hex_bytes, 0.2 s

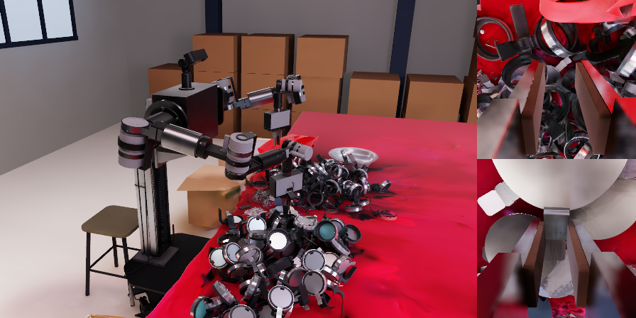R 205 819 1630, 3 99 11, -89 8 -46, 12. L 191 648 2013, 0 100 0, 77 0 64, 17. Camera 856, 0 34 94, 100 0 0

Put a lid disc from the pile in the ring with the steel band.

7E2822781800800800E87800800800800800800C20
